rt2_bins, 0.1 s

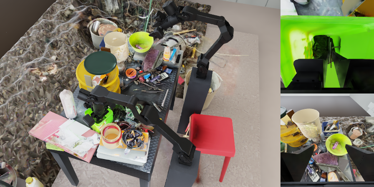R 354 -311 288, 78 -1 -63, 0 -100 1, 86. L 496 237 61, 11 -6 -99, -44 -90 1, 8. Camera 79 850 1157, 18 -60 -78, -96 -29 0

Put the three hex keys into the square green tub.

0 128 128 128 128 128 128 0 128 128 128 128 128 128 255
